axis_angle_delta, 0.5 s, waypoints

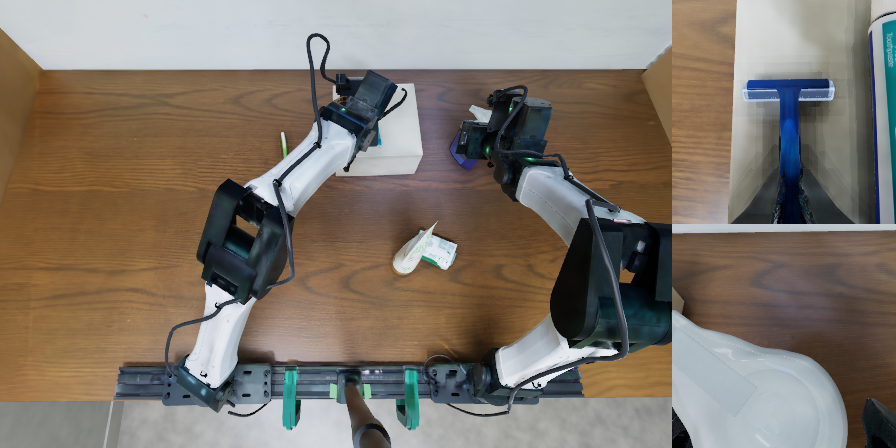R 503 -281 121, 76 -2 -65, -2 -100 0, 75. L 516 -1 110, 60 3 -80, 3 -100 -1, 10. Camera 62 31 792, 32 0 -95, 0 -100 0

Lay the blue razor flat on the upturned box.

right position: 0.3 0.2 0.0; rotation: -0.76 -0.54 0.36 0.3; gripper: 7.6
left position: 0.2 0.0 0.3; rotation: -0.54 -0.75 0.39 0.8; gripper: 0.0
